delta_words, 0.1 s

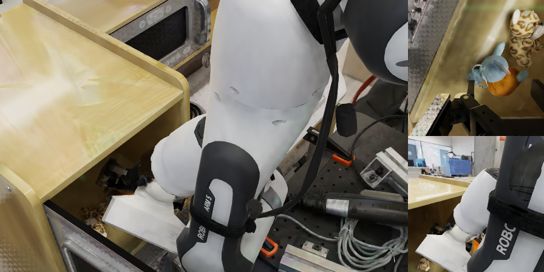R -135 702 544, -47 80 37, -84 -54 9, 70. Camera 991, 0 71 70, 100 0 0

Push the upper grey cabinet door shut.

R right 3 up 1 near 1 tipaway 0
